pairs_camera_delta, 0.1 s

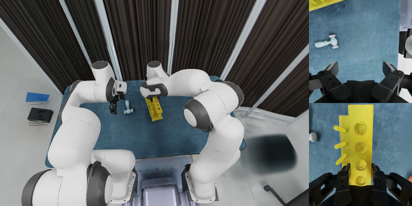R 3 -29 1155, 2 56 83, 96 -25 15, 36. L -225 21 961, 2 57 82, 2 82 -57, 85. Camera 1118, -2 -56 -83

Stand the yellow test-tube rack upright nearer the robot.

R: position x=+11 y=+5 z=-5 rotation rx=+0.4 ry=-0.5 rz=-0.7 grip=-36
